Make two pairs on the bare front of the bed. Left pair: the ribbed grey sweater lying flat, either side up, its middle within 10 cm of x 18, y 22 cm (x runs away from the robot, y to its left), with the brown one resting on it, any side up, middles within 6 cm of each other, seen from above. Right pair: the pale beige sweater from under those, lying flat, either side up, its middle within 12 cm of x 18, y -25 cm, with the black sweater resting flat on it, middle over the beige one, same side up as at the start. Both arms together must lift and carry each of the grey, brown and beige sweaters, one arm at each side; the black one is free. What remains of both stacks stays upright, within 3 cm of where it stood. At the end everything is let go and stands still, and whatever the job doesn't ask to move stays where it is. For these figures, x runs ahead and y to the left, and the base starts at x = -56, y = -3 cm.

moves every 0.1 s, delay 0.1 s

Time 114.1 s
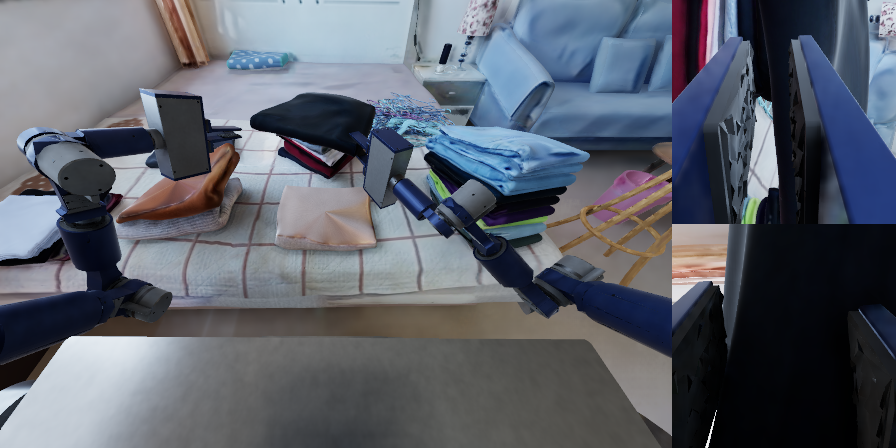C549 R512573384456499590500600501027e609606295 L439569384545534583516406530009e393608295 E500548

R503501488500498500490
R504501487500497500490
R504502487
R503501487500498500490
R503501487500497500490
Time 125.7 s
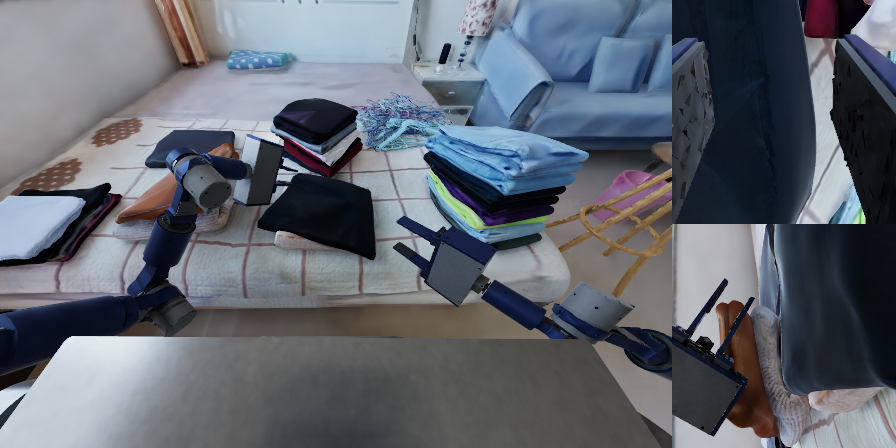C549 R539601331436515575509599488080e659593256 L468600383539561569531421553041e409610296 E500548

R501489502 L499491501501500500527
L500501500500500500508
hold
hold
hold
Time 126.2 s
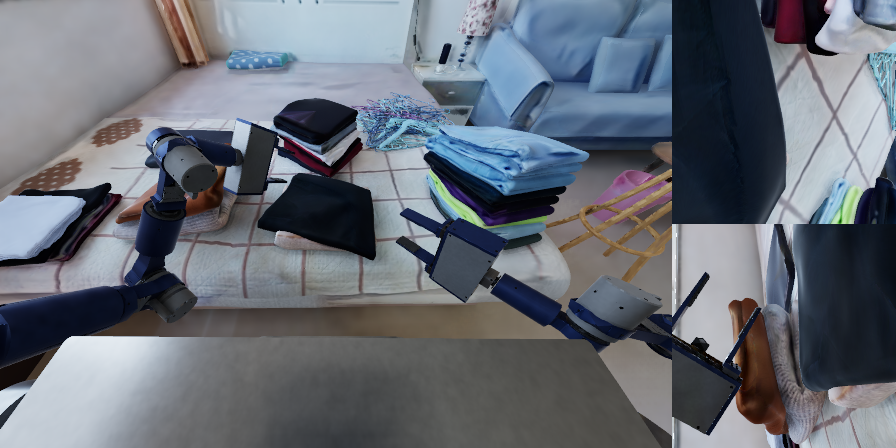C549 R539596331436515575510599489080e661584263 L467594384540560569531420552076e409606300 E500548

hold
hold
hold
hold
hold
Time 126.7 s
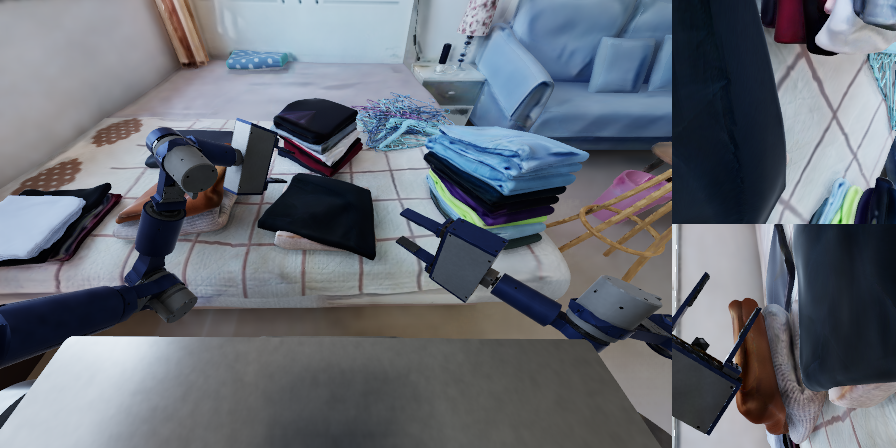C549 R539596331436515575510599489080e661584263 L467594384540560569531420552076e409606300 E500548

hold
hold
hold
hold
hold
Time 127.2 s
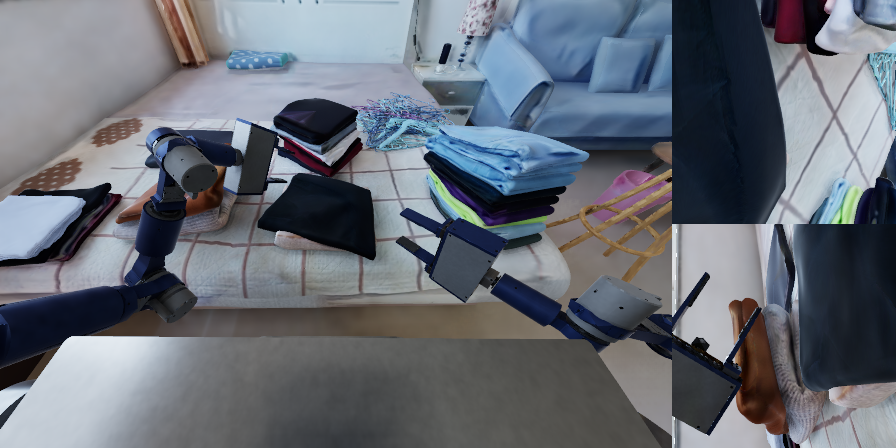C549 R539596331436515575510599489080e661584263 L467594384540560569531420552076e409606300 E500548

done
